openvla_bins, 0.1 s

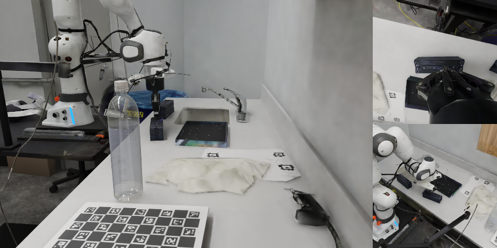R -125 -30 1241, 1 96 28, -7 -28 96, 5. Camera 387, -1 -96 -28

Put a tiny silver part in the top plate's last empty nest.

128 128 128 128 128 128 1
